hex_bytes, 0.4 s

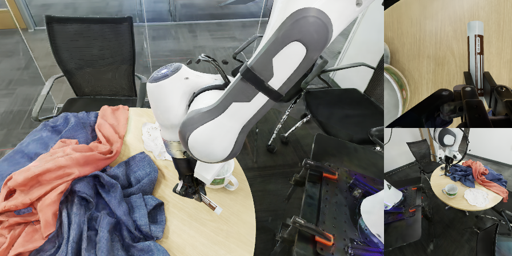R 27 574 330, 21 96 -16, -58 0 -81, 15. Camera 723, 1 71 71, 100 -1 0

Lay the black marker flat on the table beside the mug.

78190EA857FE9327FEFF4
